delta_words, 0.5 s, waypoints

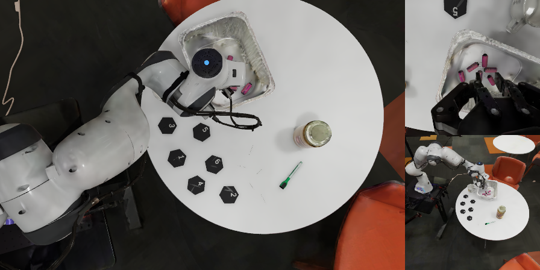R 46 1041 267, 11 99 12, -68 -2 74, 34. Camera 1207, 0 100 9, 100 0 0

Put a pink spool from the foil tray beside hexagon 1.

R right 48 down 54 away 43 tipaway 1 cw 1 tipright 2 close 1
